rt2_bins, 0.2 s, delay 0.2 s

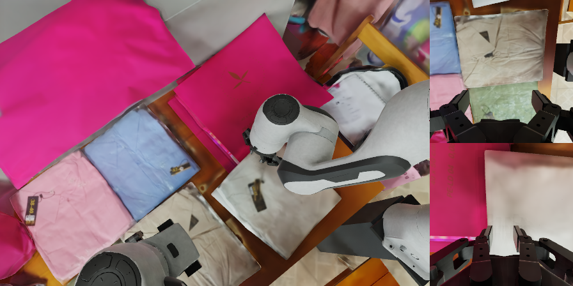R 432 -66 87, 0 1 -100, -99 -15 0, 30. L 336 304 308, 0 2 -100, -100 1 0, 85. Camera 311 184 968, 24 -18 -95, -59 -81 0

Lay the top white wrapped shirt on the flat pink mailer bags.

0 126 129 125 128 127 130 164 128 128 128 128 128 128 0
